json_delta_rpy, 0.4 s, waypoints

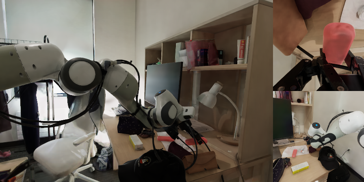R 906 -87 80, 59 -25 -77, 40 92 1, 40. Camera 243 -501 432, 54 83 -12, 84 -54 1

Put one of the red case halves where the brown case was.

{"arm": {"position": {"x": -72.4, "y": 27.8, "z": 40.9}, "rotation": {"roll": 0.5, "pitch": 2.0, "yaw": -0.2}, "grip": 0.00}}
